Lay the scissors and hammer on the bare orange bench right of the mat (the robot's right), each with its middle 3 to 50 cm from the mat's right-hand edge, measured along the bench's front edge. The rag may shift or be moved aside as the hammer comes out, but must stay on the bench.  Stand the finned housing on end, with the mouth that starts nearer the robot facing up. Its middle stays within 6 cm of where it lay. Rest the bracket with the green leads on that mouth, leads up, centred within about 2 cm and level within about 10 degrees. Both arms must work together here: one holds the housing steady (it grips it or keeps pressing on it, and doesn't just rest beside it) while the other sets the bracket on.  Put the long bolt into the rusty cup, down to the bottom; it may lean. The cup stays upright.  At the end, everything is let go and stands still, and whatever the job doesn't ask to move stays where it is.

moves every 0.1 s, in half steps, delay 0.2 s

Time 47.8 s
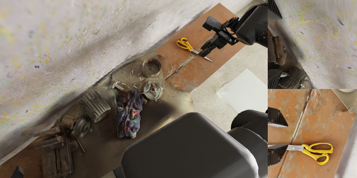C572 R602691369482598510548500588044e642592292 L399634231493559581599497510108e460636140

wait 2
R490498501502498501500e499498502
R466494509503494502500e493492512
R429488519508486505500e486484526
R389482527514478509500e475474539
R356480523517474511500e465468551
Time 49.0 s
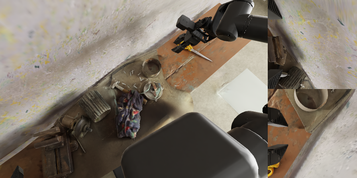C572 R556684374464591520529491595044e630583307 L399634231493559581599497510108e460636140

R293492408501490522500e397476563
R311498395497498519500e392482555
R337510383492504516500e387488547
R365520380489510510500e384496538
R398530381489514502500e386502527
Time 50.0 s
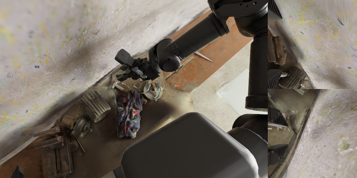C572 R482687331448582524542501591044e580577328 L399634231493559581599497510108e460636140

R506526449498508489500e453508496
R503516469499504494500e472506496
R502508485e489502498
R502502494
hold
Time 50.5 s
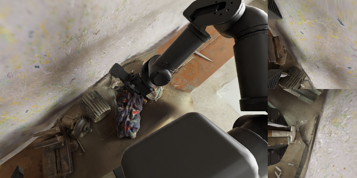C572 R482694319457586526551500586044e567579327 L399634231493559581599497510108e460636140

hold
hold
R500506496495500492486
R502512497491500487486
R494512501490502482489
R496518502487502475500
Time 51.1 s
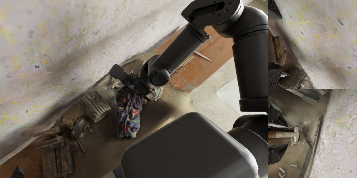C572 R483696318460589523551500586038e565579327 L399634231493559581599497510108e460636140

R492518502486500477500
R491518506488502478500
R494518506490502482500
R491518504492502486500
R495520504495502492500
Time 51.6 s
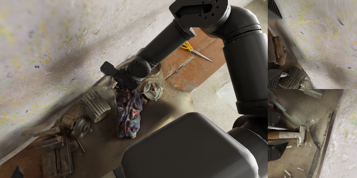C572 R484701317480597512552500585030e556577325 L399634231493559581599497510108e460636140

R493518503e499530502
R499518502e508534505
R497518501
R496518502
R496518502
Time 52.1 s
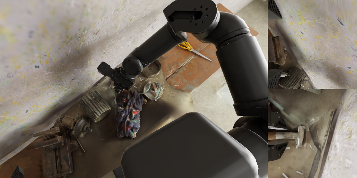C572 R483705317485598509553500585030e552582324 L399634231493559581599497510108e460636140

R497512501501500498470
R499504502501500498470e504514500
R499500502500500500478e508512503
R499500502499500502482
R501500503500500500482
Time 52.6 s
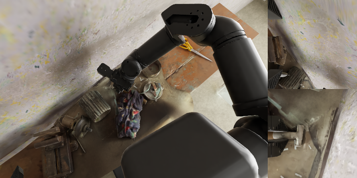C572 R482708317486598509552500585019e551585323 L399634231493559581599497510108e460636140

R501500503500500500482
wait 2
R499490509502502504490
R497482517503504507490
R496476521506506509490
R493474522508506510490
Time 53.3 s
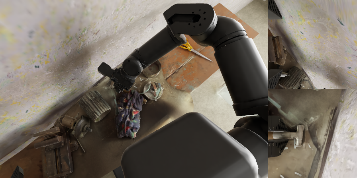C572 R483707318484598510553500585019e553585324 L399634231493559581599497510108e460636140

R494476517507506511490
R494482513505504508490e525502506
R497482512505504508490
R495480516505504510490
R495480518505506510490
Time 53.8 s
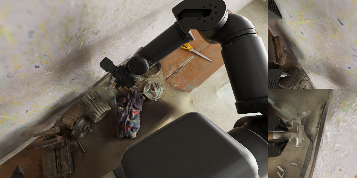C572 R481702324477596517558499582019e559584326 L399634231493559581599497510108e460636140

R496484514505504508490
R496482514505504508490
R495478518508506510490
R495476523510506511490
R497484512505504508490
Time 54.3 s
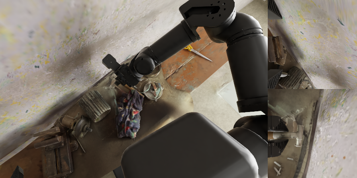C572 R481698328471593523561500579019e564584327 L399634231493559581599497510108e460636140

R498482511506504509490
R496474514511504512490
R497474512510504514490
R499482509506502509490
R500482507508502510490
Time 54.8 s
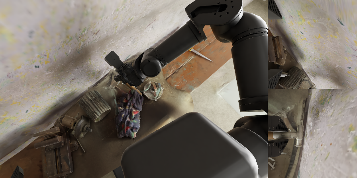C572 R479693333464588531564499576019e569584328 L399634231493559581599497510108e460636140

R497474508512502515490
R500474507513504517490
R502484504508502510490
R502484501508502510490
R497474505514502516490
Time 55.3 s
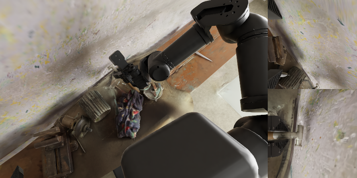C572 R479687336455580540566500575019e574585328 L399634231493559581599497510108e460636140

R501474503514502519490
R503486499510502511490
R503484499510502511490
R500474500514500516490
R501474498514500519490
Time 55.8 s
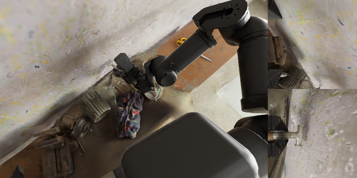C572 R478681338447568550568499574019e577588328 L399634231493559581599497510108e460636140

R504488498508500510490
R504486498508500510490
R500472500514502516490
R503474499514502516490
R502488497508500510490
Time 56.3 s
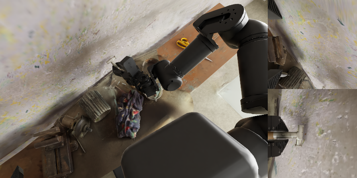C572 R478674339439554557568499573019e580592328 L399634231493559581599497510108e460636140

R505486503
R507478507
R506466506501500503490
R502474504
R508480498494498494490
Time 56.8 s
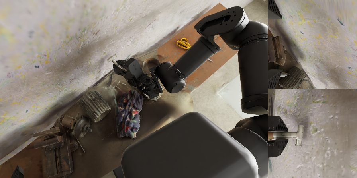C572 R479670339436548560568499573019e582592328 L399634231493559581599497510108e460636140

R517480496490498486490
R515468498490498486490
R517476492486494484490
R517484487485492483490
R518486490486494484490
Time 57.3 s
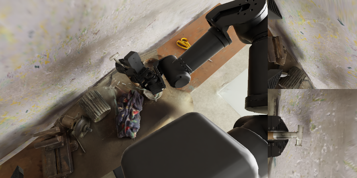C572 R484667338440559555567499574019e587584328 L399634231493559581599497510108e460636140

R516488489487494483490
R519490486486494481490
R515488488486494484490
R514488490488494485490
R514490492491494485490
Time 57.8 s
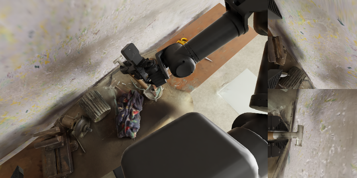C572 R490667334450576542563498578019e591572326 L399634231493559581599497510108e460636140

R512490496491494487490
R508492495492496490490
R508494495493496489490
R507496493493496489490
R507494497494496491490
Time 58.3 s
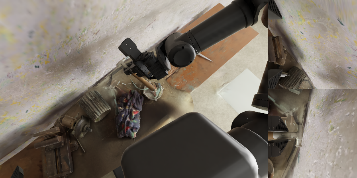C572 R494667331459586531559499581019e592565325 L399634231493559581599497510108e460636140

R507494497494496491490
R506494499495498492490
R502494497496498495490
R502496497496498495490
R501496498496498495490
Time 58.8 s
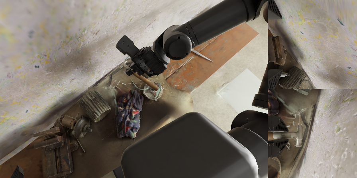C572 R497667330466591525556499583019e590562324 L399634231493559581599497510108e460636140

R501496498496496495490
R504496498496496495490
R504496498497498493490
R504496498497498493490
R502498497496498495490
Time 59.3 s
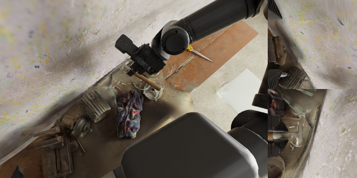C572 R499667328471594520555500584019e588560324 L399634231493559581599497510108e460636140

R502498497496498495490
R505498496496498495490
R505496496496498495490
R501496498
R497496501
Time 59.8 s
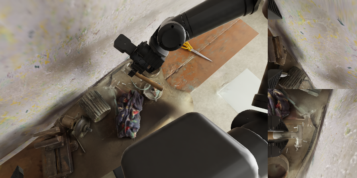C572 R501667327476596515553500585019e586558324 L399634231493559581599497510108e460636140

R497496501
hold
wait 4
R505502510e504500500
R520506543502502501490e524506499
R549512588504508505490e554516496
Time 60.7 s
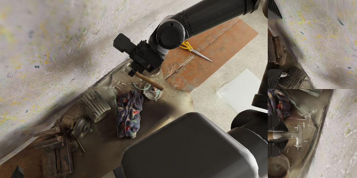C572 R501667327476596514553500585019e587558323 L399634231493559581599497510108e460636140

R584522622504514505490e582526493
R622534636503518502490e598536486
R657548634502520501490e607542477
R687564613498522496490e607548468
R706576582494522491490e602554462
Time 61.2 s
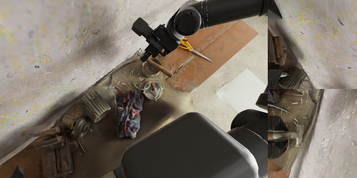C572 R519672352474595519559500581019e602563321 L399634231493559581599497510108e460636140

R703582550492522490490e590554458
R683578521489520491490e573550459
R645566499488514493490e555540466
R589540494493510496490e533526478
R535516496497506498490e514510490
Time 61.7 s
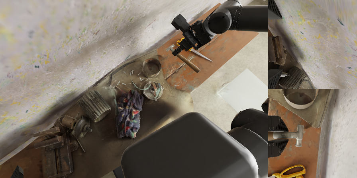C572 R566690367484597517571500571019e624575313 L399634231493559581599497510108e460636140

R506504499
hold
hold
hold
hold
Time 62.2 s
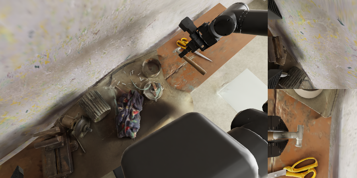C572 R574694367486598515573500568019e627578310 L399634231493559581599497510108e460635140

L500502500e499498497
L501508506496500502500e498492492
L504518509492500502500e497482486
L509526515488502504500e495470478
L514536519485504505500e494462472
L520546520482506505500e491454469
L528554520481504504500e490446468
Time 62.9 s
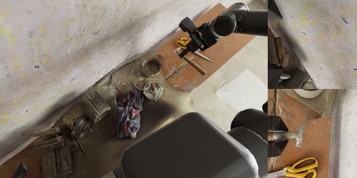C572 R574694366486598515573500568019e627578310 L399638233491563577599501510108e459631137

L538560519481504504500e488440466
L546566517479506503500e486436470
L554574513478506501500e479432473
L562576506478506498500e478430479
L571578495478506498500e476430482
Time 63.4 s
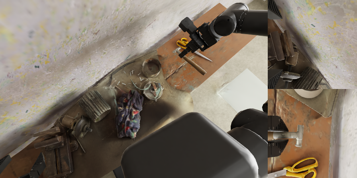C572 R574694366486598515573500568019e627578310 L406652238490574566600507507108e456617130

L576576489479504496500e477432488
L583574481478502493500e474436493
L583568474478502493500e471440498
L582562467478502493500e474444500
L579554460481502493500e477450502
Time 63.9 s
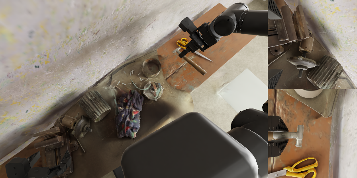C572 R574694366486598515573500568019e627578310 L423670236493585552600506505108e450601126

L572544460483500494500e481456504
L565536461483500494500e480464506
L555528466485500493500e481472507
L540518473490500496500e488480504
L524510484494500498500e493488503
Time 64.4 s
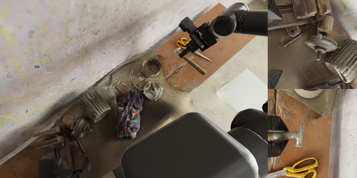C572 R574694366486598515573500568019e627578310 L440682227497593538600502504108e444591127

L511504493e496496502
L504502498
hold
hold
hold
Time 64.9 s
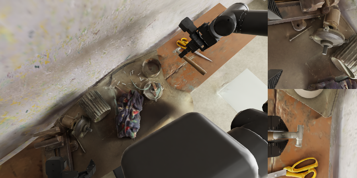C572 R574694366486598515573500568019e627578311 L444683225498594534600501505108e442589128

hold
R500506500 L500506500497494498460
R500514500 L499512502495490497460
R503524499 L493520507492484497460
R504530498497500498490 L493526507490478496460
R506532499 L493528507489478495460
R504532500 L494528506489476495460
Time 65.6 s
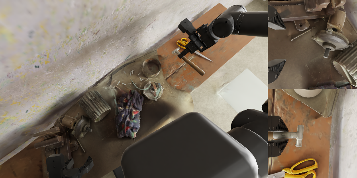C572 R573697367486598515573500568019e625578312 L444686225496596529599499514067e437591131

R506532499498500496490 L491528506488476497473
R505532496 L495528504487476494487
R501528498 L494528506487476494500
R504526498 L492528505488476497500
R503522499 L493528503488478497500
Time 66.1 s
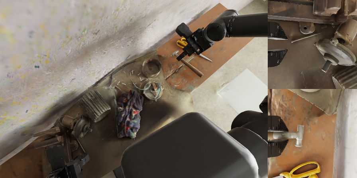C572 R574704367488598513573500569019e620578315 L442693227495598518594498535023e426595140

R503522499 L496530502487478494500
R502512501 L494530506489478495500
R503504499 L492528505488478497500
L493526503490484496500
L492524505494488498500
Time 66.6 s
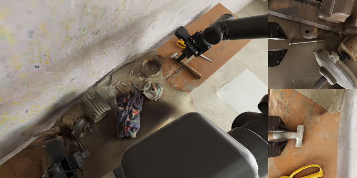C572 R574709366488598513573500569019e618580317 L441700228497600507584499554022e417596150

L495524504497494501500
L496524502
L500520500
L498516499
L498514499
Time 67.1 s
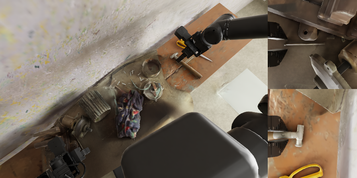C572 R574709366488598513573500569019e618580317 L440706229497600503580501559022e412596157

L498514499
R500500500498500499522 L500508500500498500478
R500500500498500499522 L500504500498498499478
R499500502500500500519 L497502498498500499485
R501502498500500500509 L497502498500500500493
